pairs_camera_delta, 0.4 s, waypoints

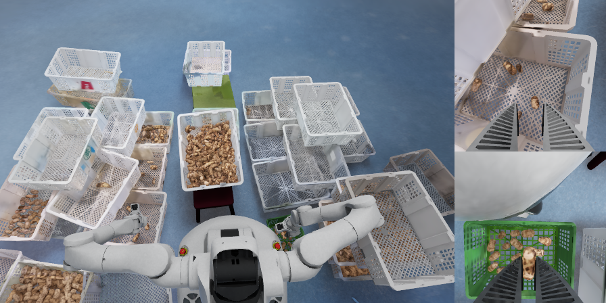R 348 484 1415, -1 53 85, -21 -83 52, 21. L -527 411 1432, -23 21 95, 96 -8 25, 41. Camera 1659, 0 -54 -84

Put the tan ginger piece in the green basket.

R: position x=+42 y=+80 z=+59 rotation rx=-1.0 ry=+0.1 rz=-0.1 grip=-21 | L: position x=+0 y=+0 z=+0 rotation rx=+0.0 ry=+0.0 rz=+0.1 grip=+2
